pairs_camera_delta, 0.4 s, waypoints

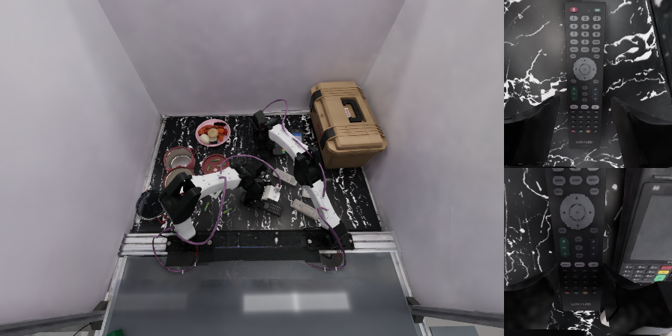R 60 -104 1110, -3 13 99, 100 -6 4, 50. L 32 149 959, 52 60 61, -37 80 -47, 69. Camera 952, 0 -50 -86

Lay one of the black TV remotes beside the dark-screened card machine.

R: position x=+0 y=+5 z=+27 rotation rx=+1.0 ry=+0.6 rz=+0.7 grip=-43 | L: position x=+0 y=+1 z=-1 rotation rx=-0.3 ry=-0.2 rz=+0.4 grip=-1
